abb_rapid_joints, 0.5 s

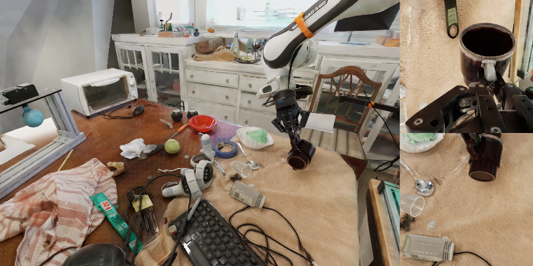R joints -28 17 4 -118 9 98 -99, 393 -123 145, -48 39 -79, -80 19 57, 15. Camera 377 526 514, 45 -73 -52, -85 -52 -1
MoveAbsJ [-27.8,16.9,4.4,-118.4,8.8,98.4,-99.1], vmax, fine, tool0;
g_MoveTo 14.8;

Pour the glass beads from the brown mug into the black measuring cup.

MoveAbsJ [-19.1,4.2,9.7,-133.2,-2.3,106.7,-83.6], vmax, fine, tool0;
g_MoveTo 0.3;
